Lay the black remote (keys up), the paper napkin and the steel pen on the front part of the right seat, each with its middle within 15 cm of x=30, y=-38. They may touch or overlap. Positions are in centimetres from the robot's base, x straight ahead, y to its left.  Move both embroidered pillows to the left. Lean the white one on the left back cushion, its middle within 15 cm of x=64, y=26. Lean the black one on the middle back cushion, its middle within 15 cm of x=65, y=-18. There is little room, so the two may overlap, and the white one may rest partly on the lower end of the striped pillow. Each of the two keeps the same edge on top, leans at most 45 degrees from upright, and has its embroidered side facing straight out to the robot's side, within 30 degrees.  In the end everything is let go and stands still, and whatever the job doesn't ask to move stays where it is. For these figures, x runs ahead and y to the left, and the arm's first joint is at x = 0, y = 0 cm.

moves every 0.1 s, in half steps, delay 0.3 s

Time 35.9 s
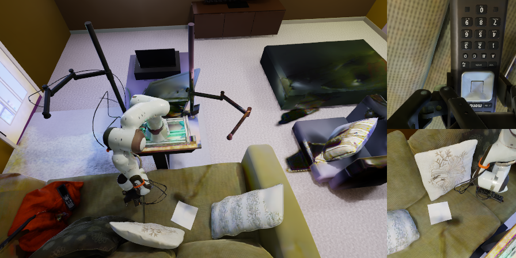C555 R383891379498600509408501460049e408723392

R417488504500528500490e478498507
R431490505502524499490
R428498504502524499490
R426506503502524499490
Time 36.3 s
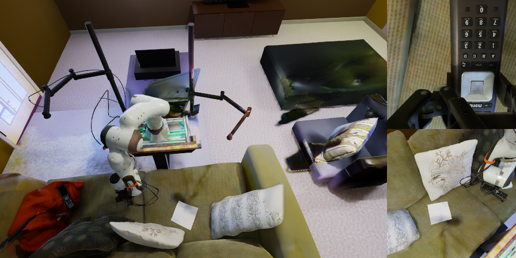C555 R371890379498600509405501470049e404723393

R420512505501524502490
R416532507501524502490
R417550509501522502490
R437548506501516502490
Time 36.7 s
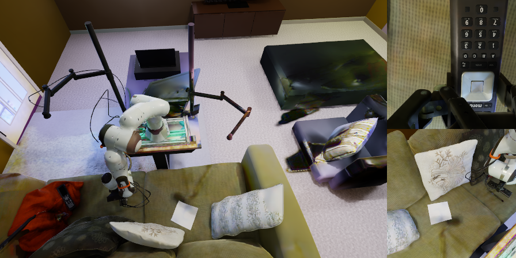C555 R360889380499600510402501480049e402724393

R453560505502512499490
R468564502502508499490
R476562499
R478558500
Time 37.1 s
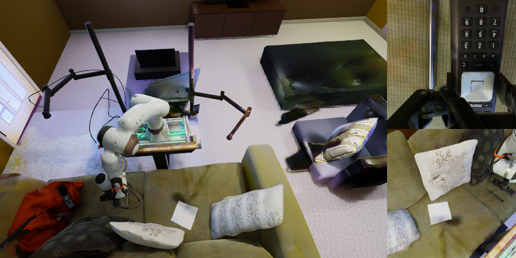C555 R350894381499599510401500488049e398730394

R483550499
R486540500
R486532500
R488522500
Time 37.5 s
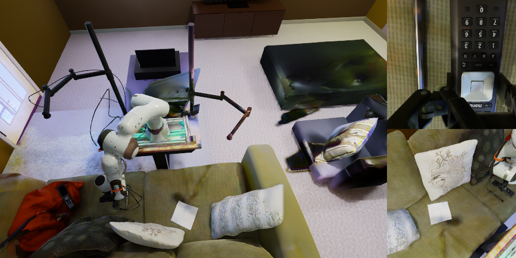C555 R347902381499599510401500490049e396738394

R491518501
R492518503
R495520503
R496520505
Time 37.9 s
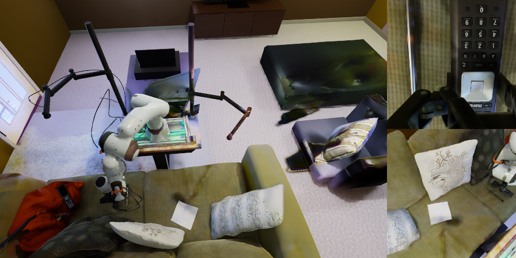C555 R346906381499599510401500490049e395743394

R496516505
R496512505
R495508503502504499522
R495504503502504499522
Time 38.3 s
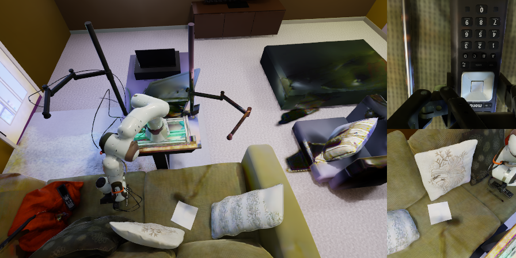C555 R345909381499599510401500490049e395746394

R496502505502504499522
R496502505502502499515
R497502507502502499507
R497502507
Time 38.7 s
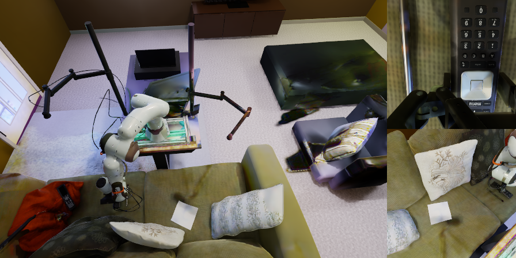C555 R345910380499599510401500490060e395747394

R499502506
R502502503
hold
R504502499
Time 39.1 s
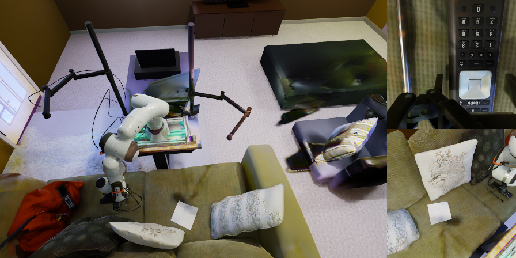C555 R344910381499599510400500491071e395747394

R503500498
hold
hold
hold
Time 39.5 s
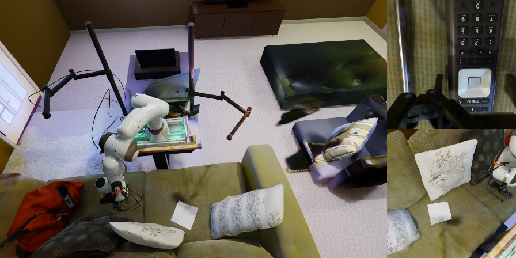C555 R344910382499599511400500491071e394747395

R500472500
R500444500
R514402496500490500500
R530366495499482498500
R556368494501466497500
R580384495501454494500
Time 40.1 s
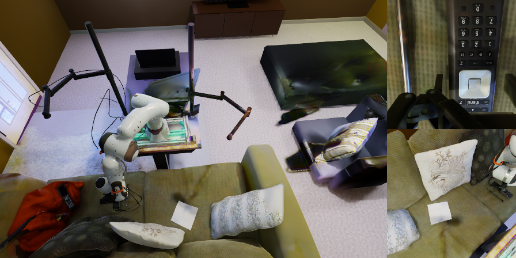C555 R344908381499599510400500491071e394745394

R596420497501446494500
R598448500501442497500
R595468502501440497500
R588478502501440497500
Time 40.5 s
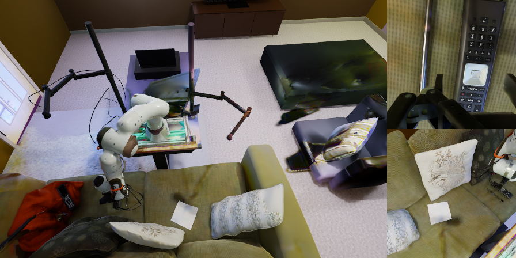C555 R350895376500600509403502477071e397732394

R583482498499440498500
R578482494499440498500
R578480494499440498500
R577480493500440500500
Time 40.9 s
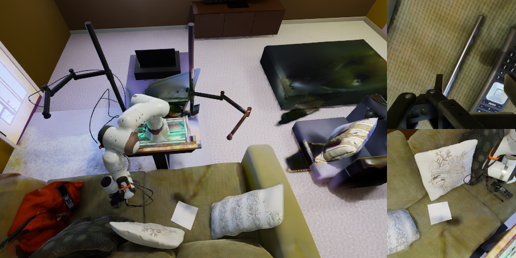C555 R364892374501600508413505450071e400726393

R577480493498440501500
R578480494498440501500
R578482494498440501495
R576482495500440500495
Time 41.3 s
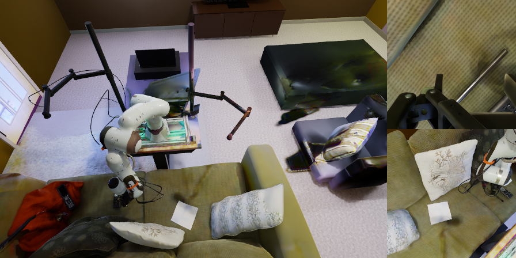C555 R376893371501600507431506428071e403725393

R575482494500440500500
R575482494500440500500
R574482492498440501500
R573484495498440501500
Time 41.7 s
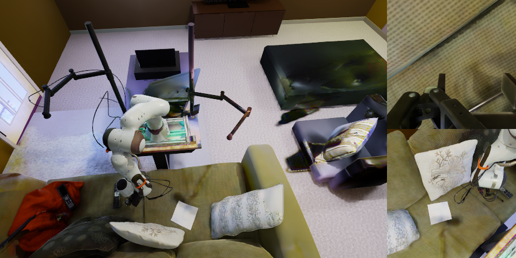C555 R389893367501600506455506411066e408725391

R573484495498440501500
R570486494498440501500
R570486494498440501500
R569488493497440502500
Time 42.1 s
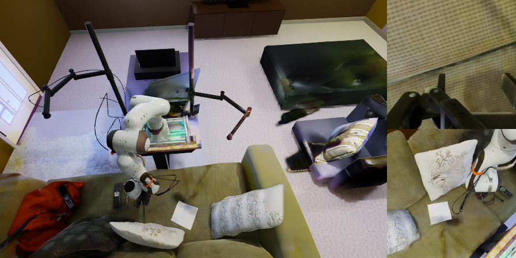C555 R402893364501600505482506402066e414725390

R569488493497440502500
R571490492497440502500
R571492492497440502500
R571492492497442502500
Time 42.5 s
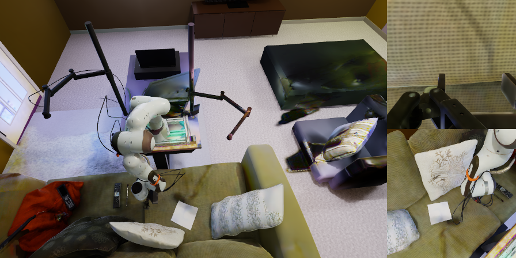C555 R414893361502600504511504401066e420725389

R570494490497442502500
R568496487497440502500
R567498482497440502500
R568502479498440504500
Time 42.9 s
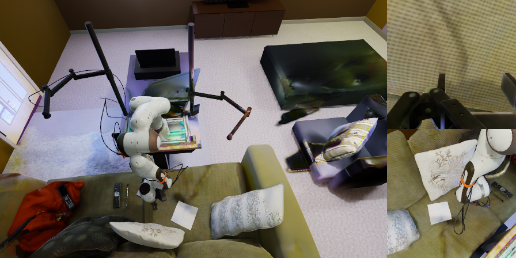C555 R426893358502600503538502408066e427725388

R569506478498440504500
R571512480498440504500
R569522481499440506495
R567530482499440506495
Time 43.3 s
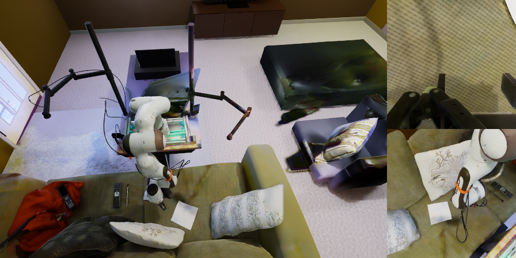C555 R439893355502600502563500422066e435725389

R542528487499456506500
R534536487499464506500
R524540486500470507500
R520542487500472507500
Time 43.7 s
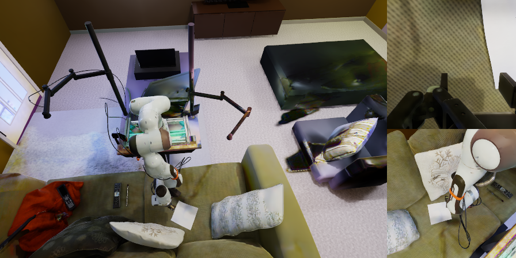C555 R452894352503600501582498442061e442727389

R518540488500476507500
R513534491500480507500
R507532493500484507500
R501530494500488507500
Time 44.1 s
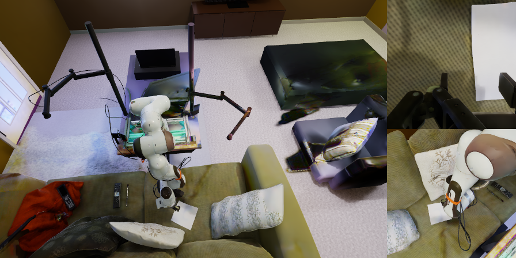C555 R458898351503600500588498453061e446731389

R498530497502492506500
R496528498501492504500
R494528499501494504500
R496528498501494504500
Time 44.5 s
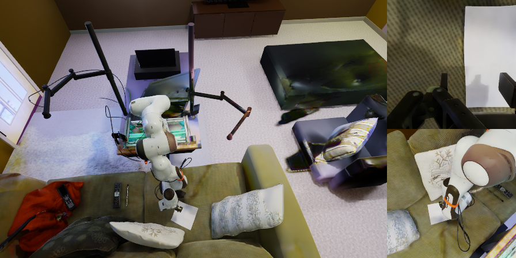C555 R462902350502600500591498458061e448735389

R496522501501494504500
R496518501501494504500
R495512503501494504500
R495508503502494506500
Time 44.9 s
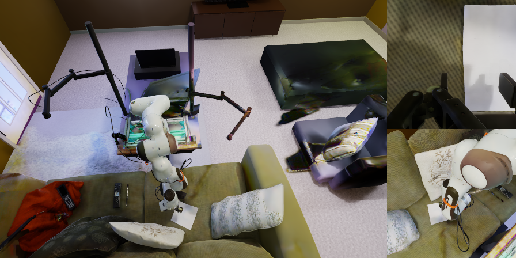C555 R462904349502600500591498458061e448738389

R495506503502494506500
R495506503502494506500
R494506502501494504500
R494506502
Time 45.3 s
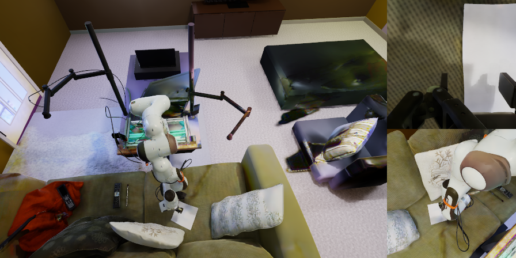C555 R462905349502600500591498459061e449740389

R494504502
R494502499
hold
hold
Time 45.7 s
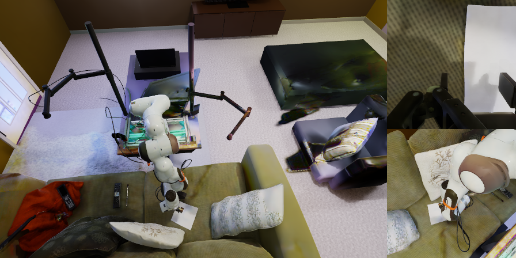C555 R462906349500600500592500461061e451740389

hold
hold
hold
R503504501
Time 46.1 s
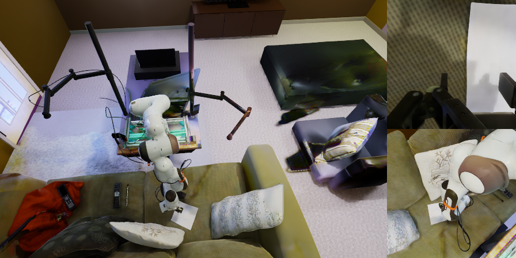C555 R461906349500600500592500462061e451740390

R504510502
R506514501
R507518500
R509520499
R509520499
R511520498
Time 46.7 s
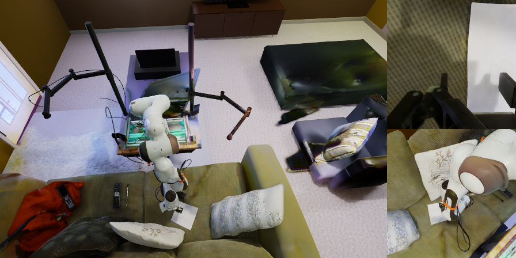C555 R461907349500600501592501461061e451741389

R511522498
R511520498
R509520499
R509520499
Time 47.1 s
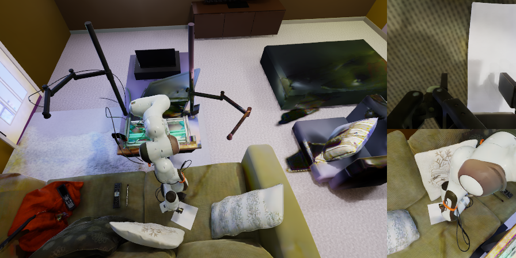C555 R461910349500600501592501462061e451744390

R509516499
R509516499
R509516499
R507516500
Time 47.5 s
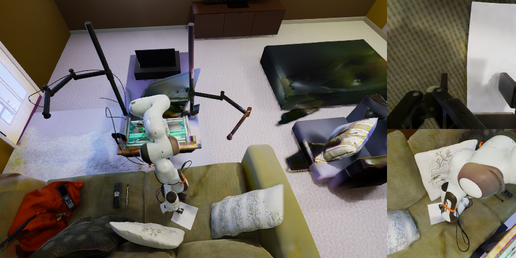C555 R462912349500600501592501462061e451746390

R507516500
R507516500
R507516500
R507520500
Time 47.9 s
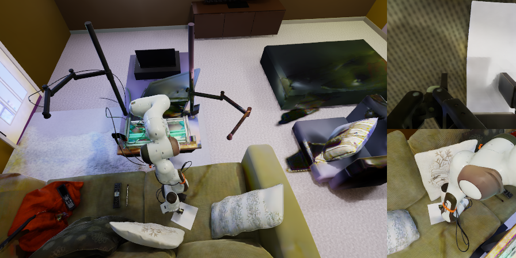C555 R462914349500600501592501462061e451748390

R507522500
R500500500500500500500
hold
hold
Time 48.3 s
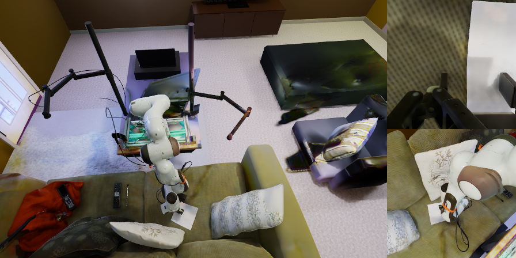C555 R462914349500600501592501462061e451748390

hold
R500506500
R500510500
R500510500500500500460
R500510500500500500460
R500508500500500500460
R500506507500500500460
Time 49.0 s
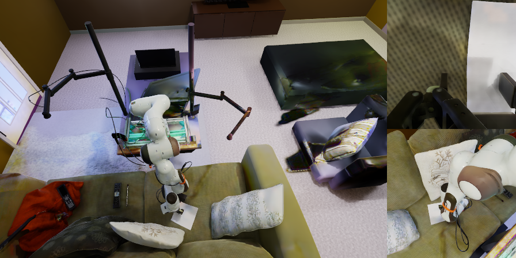C555 R462914349499600501592501462060e451748390

R500500500
R500500500500500500509
R506500498499500498518
R511502502499500498525
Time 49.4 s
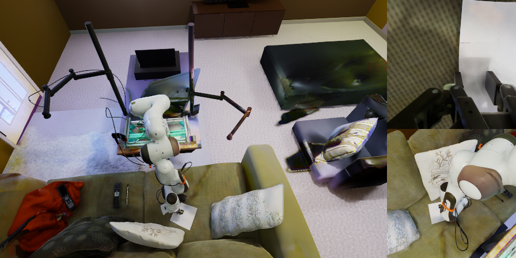C555 R462913347499600501592501462027e451748390

R509502503499500498516
R508502502499500498508
R507502503
R507502503
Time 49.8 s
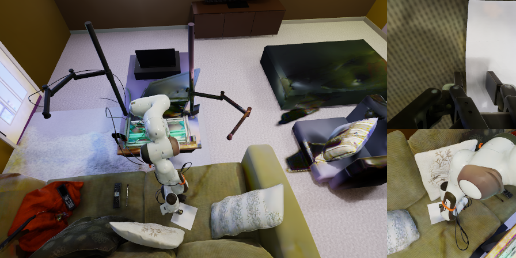C555 R461913347499600501593502462036e451747390

R506502501
R506502501
hold
hold
hold
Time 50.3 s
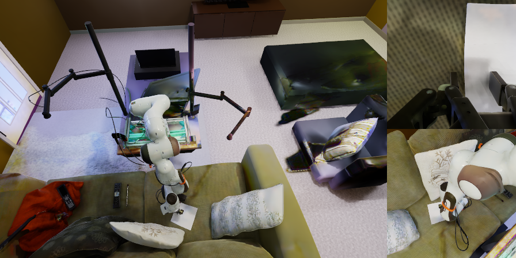C555 R462913348499600501593501462040e451747390

hold
hold
hold
R500500500500502500520
